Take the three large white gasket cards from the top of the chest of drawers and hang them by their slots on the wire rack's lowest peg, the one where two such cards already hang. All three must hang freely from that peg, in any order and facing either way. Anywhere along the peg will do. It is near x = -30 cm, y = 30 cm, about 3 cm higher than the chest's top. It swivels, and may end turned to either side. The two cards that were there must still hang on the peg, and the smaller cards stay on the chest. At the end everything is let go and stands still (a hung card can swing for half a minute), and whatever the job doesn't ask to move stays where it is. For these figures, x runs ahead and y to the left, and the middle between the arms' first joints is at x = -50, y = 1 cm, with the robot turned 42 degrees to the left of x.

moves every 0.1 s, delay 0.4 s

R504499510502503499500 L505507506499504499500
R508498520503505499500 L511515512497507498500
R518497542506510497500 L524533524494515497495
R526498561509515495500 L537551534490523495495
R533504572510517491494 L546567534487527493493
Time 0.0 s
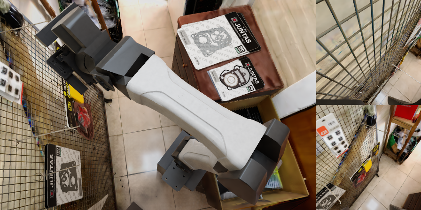C572 R453621313439566544561502579073 L390621229441567545561501579073

R537510574510516488494 L548570532487528493500
R542515571509515485494 L548570528488528494490
R545518569508514484500 L549569525489528496500
R547523565507512482500 L548569519491527496488
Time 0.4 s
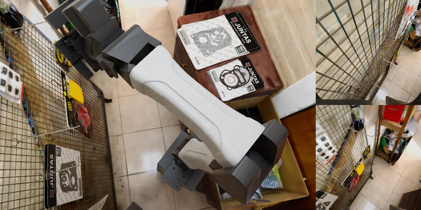C572 R459619325445564554569498572072 L398629236449570550573503569066

R548527563506511481500 L548570515493526497495
R551533559503510479494 L543573508495523497483
R552536556502509478494 L539575504497521497492
R554540552500508477495 L527574496501515497479
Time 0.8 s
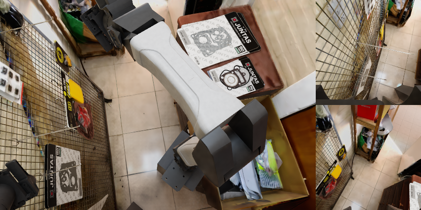C572 R474624350467566568580482557065 L416652245472580552591506540053

R555543548499506477500 L517572491505509497491
R556546543498505477500 L508554491507504498487
R556549540497504477500 L502535497508501500500
R556551536495503476493 L496513506509500501495
